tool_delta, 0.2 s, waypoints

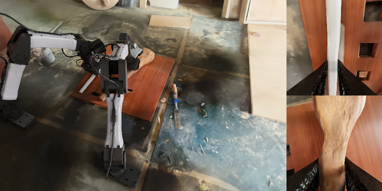R -57 723 768, 28 88 39, 82 -1 -57, 45. L -293 737 723, 0 98 17, 92 7 -38, 24. Camera 776, 0 80 60, 100 1 0

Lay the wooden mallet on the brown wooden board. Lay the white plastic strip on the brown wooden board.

R511503505499507502457 L501497500500500500476
